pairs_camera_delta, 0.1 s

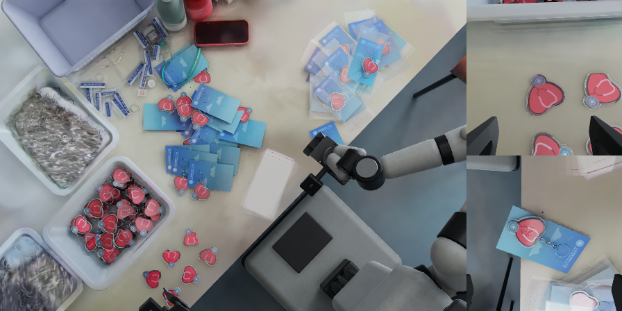R 250 12 1366, -1 6 100, -76 -65 3, 89. L -202 386 1372, -48 -44 76, 73 -69 6, 60. Camera 1536, 0 -7 -100

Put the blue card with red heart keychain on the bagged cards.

R: position x=+15 y=-7 z=+18 rotation rx=+2.8 ry=+0.9 rz=-13.3 grip=+1 | L: grip=+1
